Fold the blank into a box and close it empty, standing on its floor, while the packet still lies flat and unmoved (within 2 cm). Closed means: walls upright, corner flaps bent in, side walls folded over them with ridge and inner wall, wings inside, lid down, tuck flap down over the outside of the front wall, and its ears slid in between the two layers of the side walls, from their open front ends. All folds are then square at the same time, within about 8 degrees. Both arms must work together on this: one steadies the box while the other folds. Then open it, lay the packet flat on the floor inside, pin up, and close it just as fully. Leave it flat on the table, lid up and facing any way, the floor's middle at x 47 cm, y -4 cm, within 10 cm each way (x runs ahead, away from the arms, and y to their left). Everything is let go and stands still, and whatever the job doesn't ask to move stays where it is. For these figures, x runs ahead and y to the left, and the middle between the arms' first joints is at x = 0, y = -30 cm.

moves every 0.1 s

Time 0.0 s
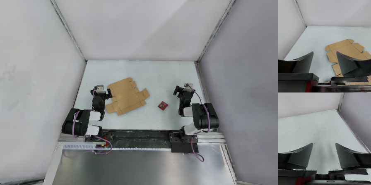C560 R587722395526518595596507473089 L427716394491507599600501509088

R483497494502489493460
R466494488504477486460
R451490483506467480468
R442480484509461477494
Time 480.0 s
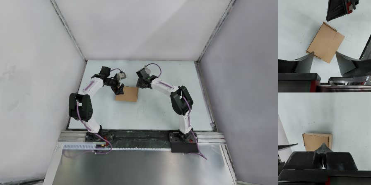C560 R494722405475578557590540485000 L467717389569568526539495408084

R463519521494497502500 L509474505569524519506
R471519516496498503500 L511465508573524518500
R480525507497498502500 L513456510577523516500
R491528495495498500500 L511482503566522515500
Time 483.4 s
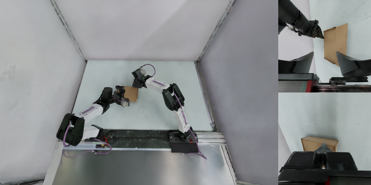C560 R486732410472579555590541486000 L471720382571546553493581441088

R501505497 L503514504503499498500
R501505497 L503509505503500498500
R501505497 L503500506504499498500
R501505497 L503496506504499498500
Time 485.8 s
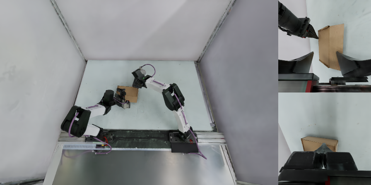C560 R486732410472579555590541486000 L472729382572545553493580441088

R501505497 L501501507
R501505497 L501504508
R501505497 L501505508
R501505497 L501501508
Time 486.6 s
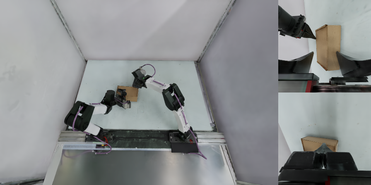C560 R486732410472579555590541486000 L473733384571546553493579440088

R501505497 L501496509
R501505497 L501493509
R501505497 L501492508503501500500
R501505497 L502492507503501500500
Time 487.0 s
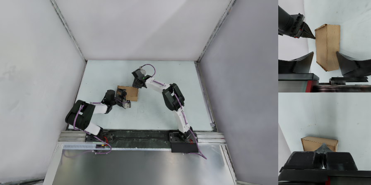C560 R486732410472579555590541486000 L473734384571547552493579439088

R501505497 L501492507
R501505497 L501493506
R501505497 L501495505
R501505497 L500498502
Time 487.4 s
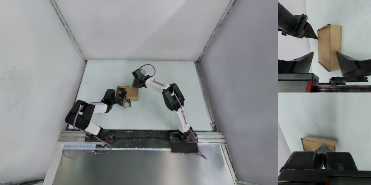C560 R486732410472579555590541486000 L473732386572545553493580441088

R501505497
R501505497
R501505497 L500502499
R501505497 L500502499
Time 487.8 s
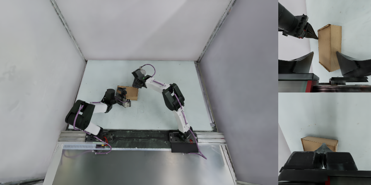C560 R486732410472579555590541486000 L473732386572545553493581442088

R501505497 L500502499
R501505497
R501505497 L500501501
R501505497 L500501503
R501505497 L500501505
R501505497 L500500507
R501505497 L500499505
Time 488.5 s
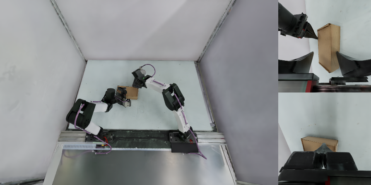C560 R486732410472579555590541486000 L473732387572546553493580441088

R501505497 L500499503
R501505497
R501505497
R501505497
R501505497
R501505497
R501505497
R501505497
R501492498499499500500
R501478499500498500500
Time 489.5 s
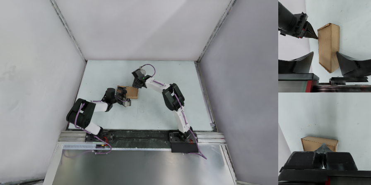C560 R486732410472579554590541486000 L473732388572546553493580441088

R513475495502498502500
R526471490504499503500
R538467489508500506500
R546462488509501506500
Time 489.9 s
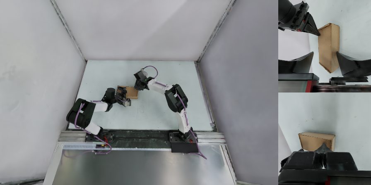C560 R491732403470580551590542486000 L473732388572546553493580441088

R543470492511502507500
R533477496513503507500
R521481497513502507500
R511487501510501505500
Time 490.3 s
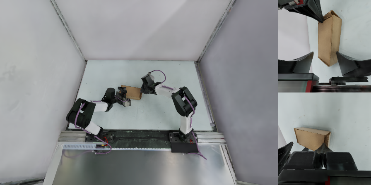C560 R501733397469578554588545486000 L473732388572546553493580441088

R506488506509501504500
R506493505506501502500
R507496503504501500500
R509499502503501499500
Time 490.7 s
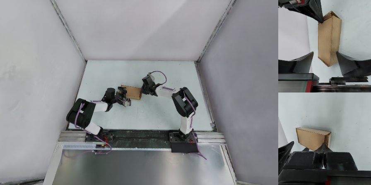C560 R501733397467575557587548487000 L473732388572546553493580441088

R510502501
R511505500501502498500
R512507498500502497500
R512510497499502496500
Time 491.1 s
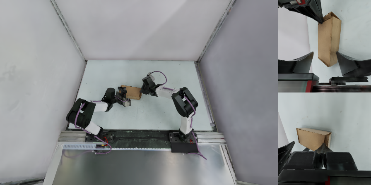C560 R501733398466574558586549488000 L473732388572546553493580441088

R513512496499502496500
R513511496499502496500
R513511496498502495500
R514511495498501495500
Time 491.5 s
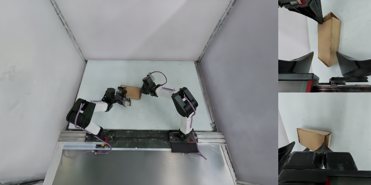C560 R500733398465573559586550489000 L473732388572546553493580441088

R514511495498501495500
R514511495498501495500
R514511495498501494500
R514511495497501494500
R514511495497501494500
R510507495496502493500
R506503494495502492500
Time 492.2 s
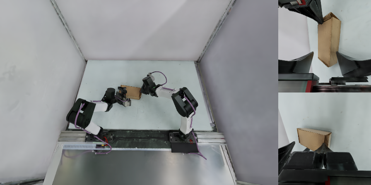C560 R500733398465573559586550488000 L473732388572546553493580441088

R506495494494502492500
R507488493495501493500
R505474497498501496500
R503460503502501499500
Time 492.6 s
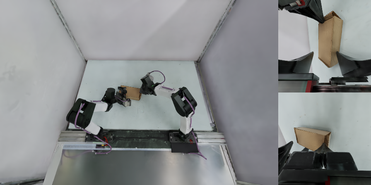C560 R500733396470579554589544486000 L473732388572546553493580441088

R502460506504501501500
R501462509506501502500
R501466509506501503500
R501466509507501503500
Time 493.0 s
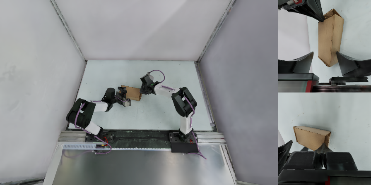C560 R501733395471581551590541485000 L473732388572546553493580441088

R499464511508501504500
R499464512508501504500
R499465511508501504500
R500472509507501503500
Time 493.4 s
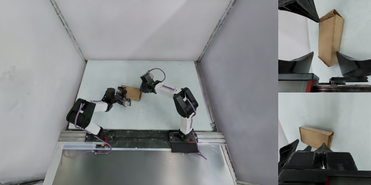C560 R500726397469578555588545486000 L473732388572546553493580441088

R502485506504501501500
R503499503
R503507501
R502508500
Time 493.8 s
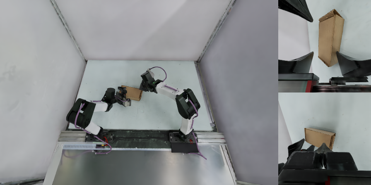C560 R500722398468575558588547488000 L473732388572546553493580441088

R502508500
R501508499
R501508499
R501508499
R501507499
R501507499
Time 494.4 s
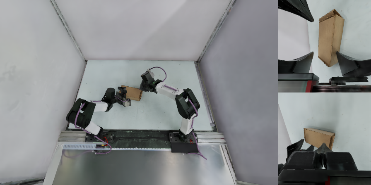C560 R500723398469576557588546488000 L473732388572546553493580441088

R501505499
R501502500
R500501500
hold
R498505501491505498500 L501493494503501499500
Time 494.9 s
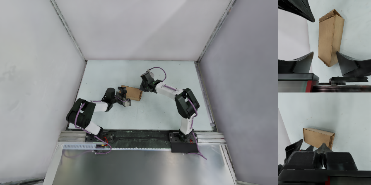C560 R500724397469577557588545487000 L473732388572546553493580441088

R496509502481511496500 L502487489507503498500
R491510508481508497500 L506486486512508497500
R490512509484503499500 L509490484516512497500
R493513510487500501500 L507508482511512498500
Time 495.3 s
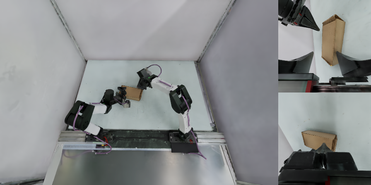C560 R497727402475584547589539477000 L474728386576538553492586450088

R491510515490499502500 L504523481505511500500
R491503512494499503500 L501523484501507501500
R493499504496499503500 L501514489501505501500
R496496496497499502500 L502504493501503500500
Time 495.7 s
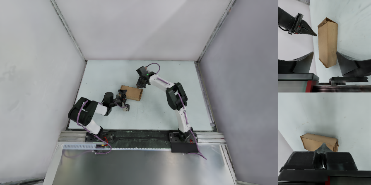C560 R495731406475587543589538474000 L475733383579537550488588453088

R496494496 L501503494
R496493498 L500507493
R496493498 L500508493
R496494499 L499508493
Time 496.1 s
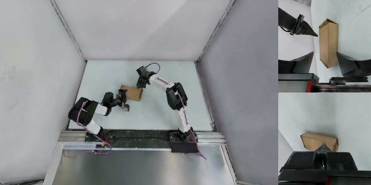C560 R495730406474587541589538474000 L475732383579536549488588455088

R497495499 L499507494
R498496499 L500505497
R499497500 L500503499
R499497500 L500502499
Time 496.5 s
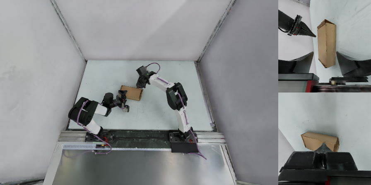C560 R495730405473587541589539475000 L475733381580537548488588454088

R499497500
R499498500
R500498500
R500498500
R500498501
hold
R500498501
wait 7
R500504501
R500509502501500501500
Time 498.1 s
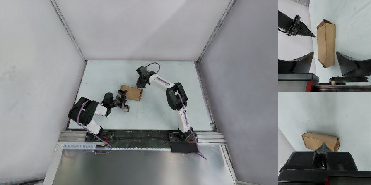C560 R494730406473587541588539474000 L475734381580537548488587453088

R500511501
R501513500
R503516497
R504516495498500499500
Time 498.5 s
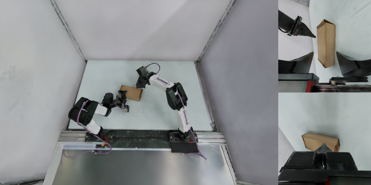C560 R494731406472586542588541475000 L475734381580537548488587453088

R504513499
R505510503
R505509506
R505509509
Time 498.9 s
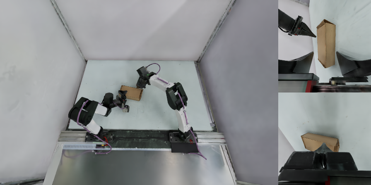C560 R495731407472586542588541474000 L475734381580537548488587453088

R504509509
R504513506
R504519503496499497500
R505522502496498497500
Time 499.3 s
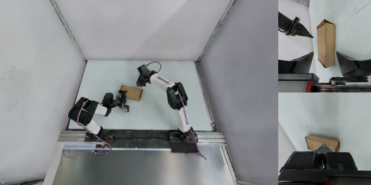C560 R495728410471585545587543474000 L475734381580537548488587453088

R505522503496499497500
R505520501496499497500
R505519500497499497500
R504519499497498497500
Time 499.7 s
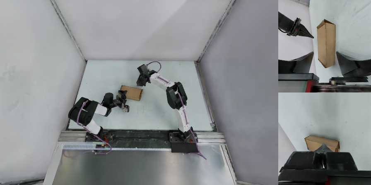C560 R495729411472585544587543474000 L475734381580537548488588453088

R504519498497498497500
R504519499497498497500
R504518499497499498500
R503513499497499499500
